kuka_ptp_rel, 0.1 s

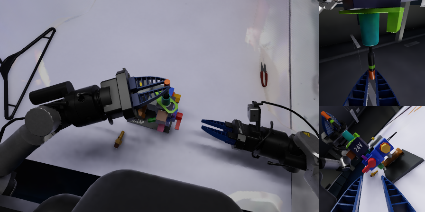R joints -33 -61 52 -72 7 -74 10, 345 -115 125, 8 100 4, 70 -3 -71, 39. L joints -10 49 -10 -133 118 24 -29, 355 23 328, 42 -89 18, 90 43 0, 12. Camera 127 -17 776, 36 8 -93, 22 -98 0

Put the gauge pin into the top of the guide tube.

R: GRIP(39.9)
L: PTP_REL {A1 0.09, A2 -0.08, A3 -0.01, A4 0.01, A5 -0.01, A6 0.04, A7 0.04}
L: GRIP(0.0)
